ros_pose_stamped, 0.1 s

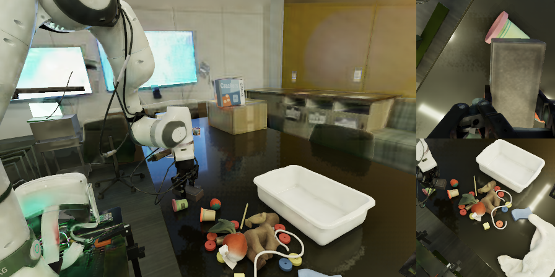R 445 275 110, 0 1 -100, 84 54 1, 51. Camera 261 -432 555, 36 88 -30, 92 -40 -7
pose: {position: {x: 0.4446, y: 0.2755, z: 0.1095}, orientation: {x: -0.477, y: -0.879, z: -0.006, w: 0.002}}
gripper: {position: 0.0506}

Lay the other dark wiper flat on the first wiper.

pose: {position: {x: 0.4609, y: 0.3163, z: 0.0966}, orientation: {x: -0.440, y: -0.898, z: 0.002, w: 0.001}}
gripper: {position: 0.0107}
